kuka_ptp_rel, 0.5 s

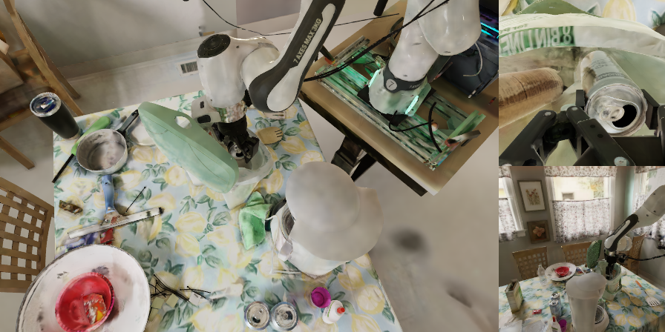R joints -37 21 20 -124 6 141 -35, 538 -128 183, 1 21 -98, -22 95 20, 55. Camera 808 215 962, -30 -34 -89, -76 65 1

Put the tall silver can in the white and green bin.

PTP_REL {A1 -0.09, A2 0.20, A3 -0.01, A4 -0.19, A5 0.44, A6 0.48, A7 -0.38}
GRIP(54.9)
